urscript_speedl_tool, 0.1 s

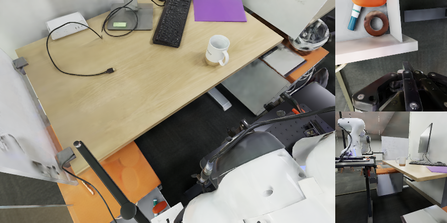R 77 952 -108, 13 99 5, 88 -14 46, 1. Camera 676, 1 89 45, 100 -1 0

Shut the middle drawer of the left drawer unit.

speedl(in_tool([-0.012, 0.011, 0.029, -0.01, 0.00, -0.11]), a=5)
rq_move(254)
